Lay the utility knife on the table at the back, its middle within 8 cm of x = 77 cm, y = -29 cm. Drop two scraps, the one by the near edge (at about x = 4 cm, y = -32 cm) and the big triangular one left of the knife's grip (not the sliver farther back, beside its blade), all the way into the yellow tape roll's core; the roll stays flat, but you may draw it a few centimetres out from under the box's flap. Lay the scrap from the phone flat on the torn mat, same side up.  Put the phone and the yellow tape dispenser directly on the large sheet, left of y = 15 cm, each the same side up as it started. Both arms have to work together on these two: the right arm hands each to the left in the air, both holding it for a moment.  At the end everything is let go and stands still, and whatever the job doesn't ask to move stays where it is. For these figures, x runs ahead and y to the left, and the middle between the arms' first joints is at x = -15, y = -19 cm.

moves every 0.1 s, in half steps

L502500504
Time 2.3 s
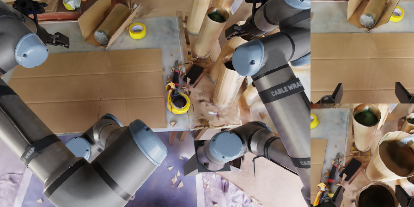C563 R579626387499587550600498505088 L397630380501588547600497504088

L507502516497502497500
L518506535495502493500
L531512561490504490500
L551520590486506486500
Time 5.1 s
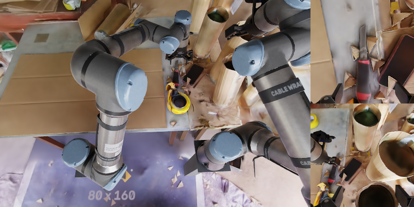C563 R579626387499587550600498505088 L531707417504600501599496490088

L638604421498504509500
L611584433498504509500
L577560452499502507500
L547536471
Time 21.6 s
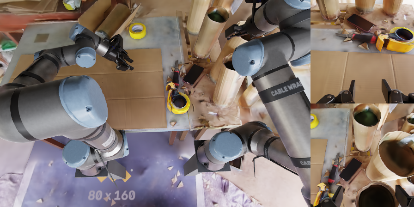C563 R578627387499587549600499505088 L464687402564577507511500401048

R366648541458500517500
R292736540433504523500
R318710531441504519500
R361660516454504512500
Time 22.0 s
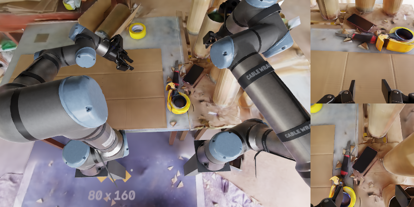C563 R560648393492595530600508504088 L464687402564577507511500401048

R337700489443508510500
R304754452425514506500
R333722452434512506500
R374670455449510503500
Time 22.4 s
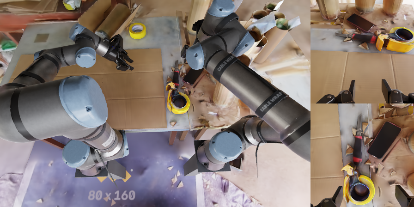C563 R539673390489599506599512498088 L464687402564577507511500401048

R371690424441514496500
R369710394434520490500
R392678405444516490500
R400676391442518486500
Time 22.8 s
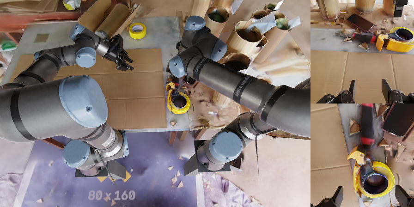C563 R525695380490598482599508489088 L464687402564577507511500401048

R427638405454514486500
R451598430468510489500
R471562453479508494500
R485534475488504496500
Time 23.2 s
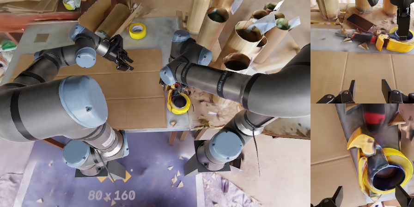C563 R518708371493595468599501483088 L464687402564577507511500401048

R493516487494502498500
R495508493
R498504496
hold
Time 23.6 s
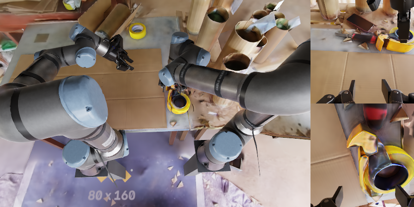C563 R517710370494594466598500483088 L465687402564577507511500401048

hold
hold
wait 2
R500508497500500500489
R501518493500500500489
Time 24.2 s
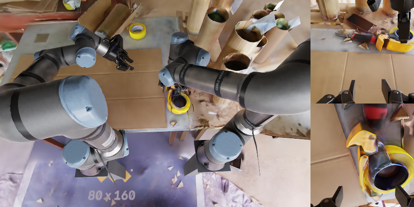C563 R517710370494594466598500483088 L465687402564577507511500401048

R499528489500498500477
R499536486500498500477
R498540483500498500480
R498540483500498500483
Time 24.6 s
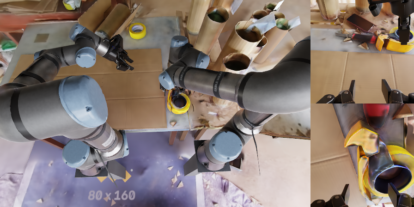C563 R517714368494594466599500483066 L465687402564577507511500401048

R498542483500500500492
R497542485
R497542485
R497540487
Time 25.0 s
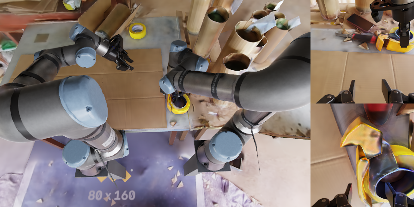C563 R517719366494594466599500483060 L465687402564577507511500401048

R498532490
R499526492
R498520493
R498516493
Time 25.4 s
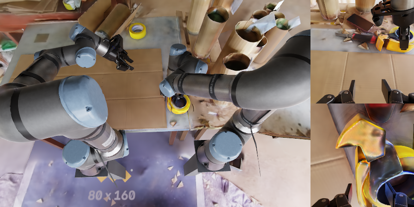C563 R517722365494594466599500483060 L465687402564577507511500401048

R498514496
R498510496500500500460
R498506499500500500460
R498504499500500500460
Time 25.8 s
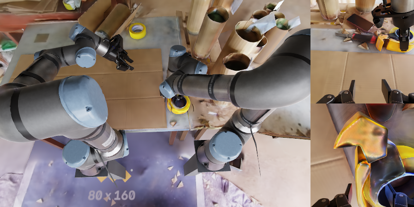C563 R517724365494594466599500483054 L465687402564577507511500401048

hold
R500500500500500500460
R500500500500500500463
R500500500500500500463
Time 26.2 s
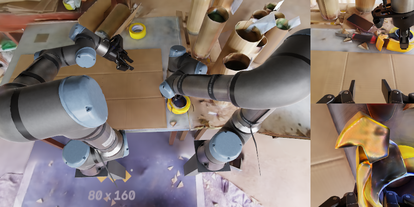C563 R516724365494594466599500483037 L465687402564577507511500401048

R500500500500500500463
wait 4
R500488500
R500478500
R500466500
R499456502
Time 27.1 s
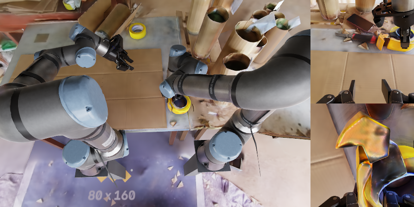C563 R517722364495594466599499483037 L465687402564577507511500401048

R497452503
R497450503
R497460503
R497472503
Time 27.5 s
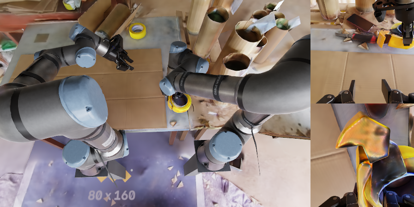C563 R517717364495594466599499483037 L465687402564577507511500401048

R497482503
R497488503
R497492503
R497494503
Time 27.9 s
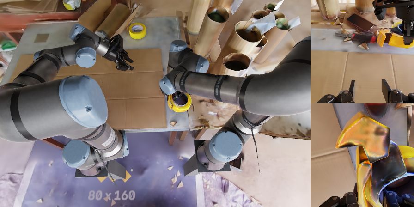C563 R517716364495594466599500483037 L465687402564577507511500401048

R499496502
hold
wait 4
R496500505500502500490
R486496517501508498490
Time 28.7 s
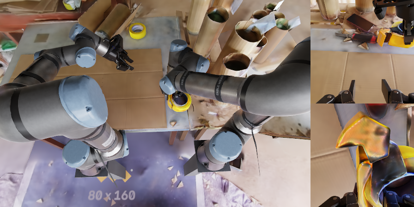C563 R516715365494594466599500483037 L465687402564577507511500401048

R471490536504520498490
R453484558505532497490
R435476581507546495490
R417470603508558496490
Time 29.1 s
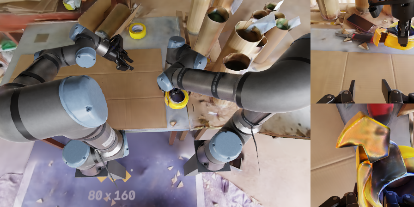C563 R511713371492595469596499472037 L465687402564577507511500401048

R402464621508570496490
R391460638508580496490
R382456649507588498490
R377454658506592499490
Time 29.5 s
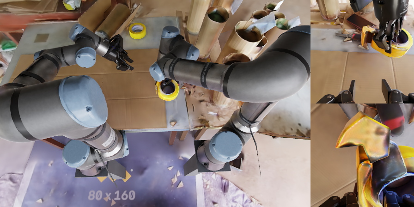C563 R499709386484596476583499443037 L465687402564577507511500401048

R376452662503594503490
R378452664500596503490
R383454660499594504490
R391456654498590506490
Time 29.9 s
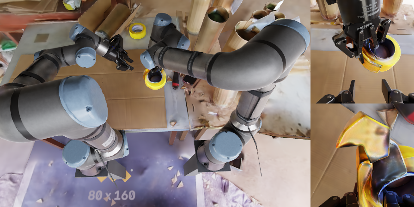C563 R484703406476596485554501416037 L464687402564577507511500401048

R400460643497584507490
R411466629495576509490
R425470612495566509490
R441476592495554509490
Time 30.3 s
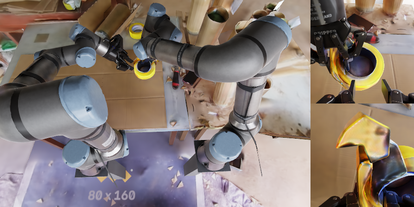C563 R473698422469595493525501403037 L464687402564577507511500401048

R457484566497540507490
R473490543496526505490
R486496524499514502490
R493498512499508502490
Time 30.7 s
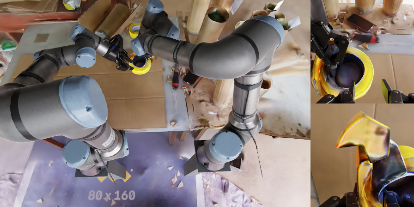C563 R469696428466594496512500401037 L464687402564577507511500401048

R495500506
R497502503
hold
hold
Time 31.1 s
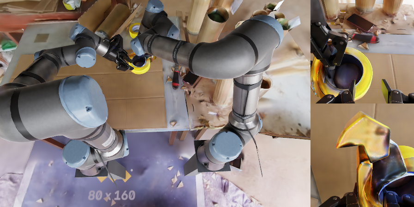C563 R469696428466594496511500401037 L464687402564577507511500401048

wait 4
L509508502
L516514503
L523522503
L526528503
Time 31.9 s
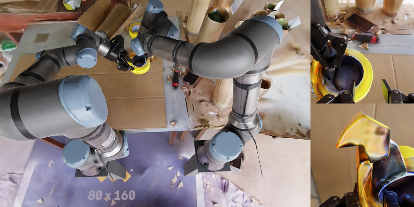C563 R469697428466594496510500401037 L466688403563577507511500401048

L523524503
L522524502
L520524501
L520522501
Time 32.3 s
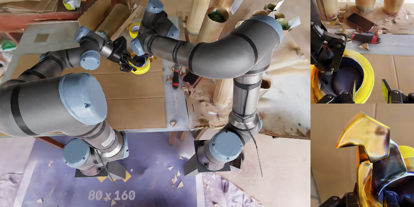C563 R469697428466594496511500401037 L468691403563577507511500401048

L516518500
L516518500
L514518501
L513518500
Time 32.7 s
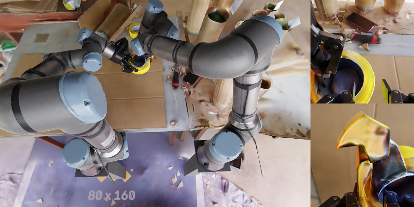C563 R469697428466594496511500401037 L470692403563577507511500401048

L513516500
L513514500
L511514499
L510514500
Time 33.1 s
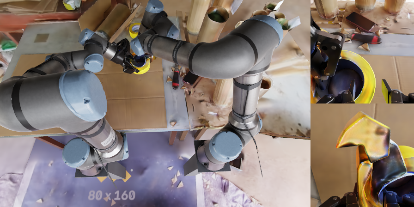C563 R469697428466594496511500401037 L471694404563577507511500401048

L510512500
L510512500
L508510499
L508510499
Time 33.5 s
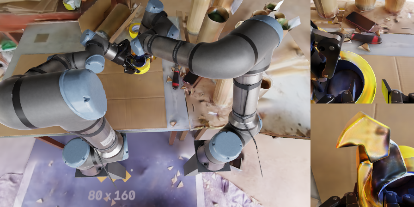C563 R469697428466594496511500401037 L472695404563577507511500401048

L508510499
L508510499
L506508499
L506508499
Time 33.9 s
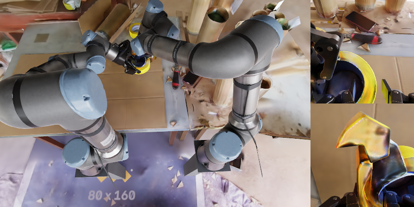C563 R469697428466594496511500401037 L473696404563577507511500401048

L506508499
L506508499
L506508499
L506508499
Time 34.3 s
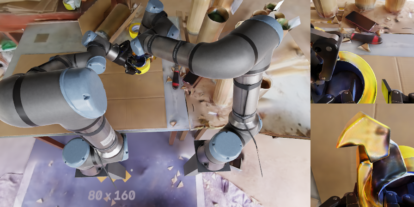C563 R469697428466594496511500401036 L474697404563577507511500401048

L507508498
L507508498
L506506499498500499460
L504506498498500499460
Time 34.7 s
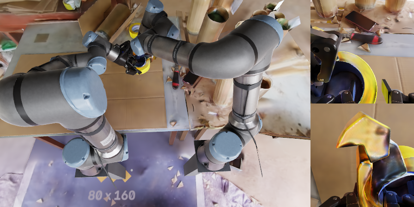C563 R469697428466594496511500401036 L474697404563577507511500401048

L503504500498500499460
hold
L501502498500500500464
L501502498500500500472
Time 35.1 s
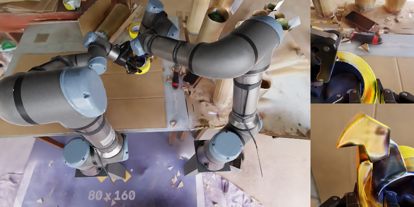C563 R469697428466594496511500401036 L474698404564577507511500401029

L501502498500500500472
L501502498500500500472
hold
hold
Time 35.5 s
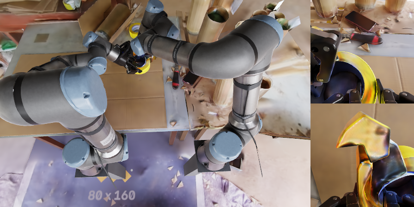C563 R469697428466594496511500401036 L474698404564577507511500401028

hold
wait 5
R500500500500500500522
R500500500500500500522
R500500500500500500522
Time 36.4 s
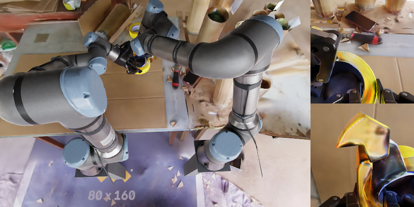C563 R469697428466594496511500401037 L474698404564577507511500401028

R500500500500500500522
R502500501500500500521
R502500501501500498505 L499498502500500500473
L499498502500500500473
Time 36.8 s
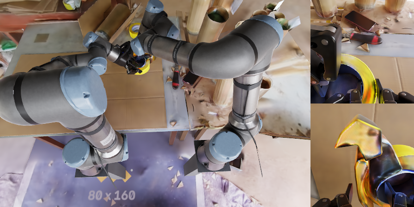C563 R469697428466594496511500401058 L475698404564577507511500401027

L499498502500500500473
hold
hold
hold
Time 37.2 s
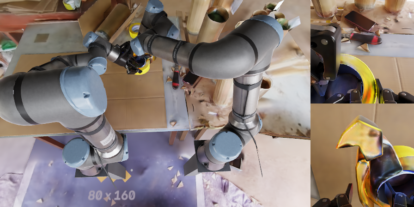C563 R469697428466594497511500401058 L475698404564577507511499401027

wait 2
R503490500
R507482501
R509474502
R512468502
R515464504
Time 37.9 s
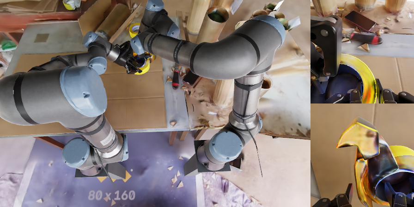C563 R470694428467594496511500401058 L474698404564577507511500401027

R515462504
R515462504499500502506
R515462504499500502506
R516462503499500502529
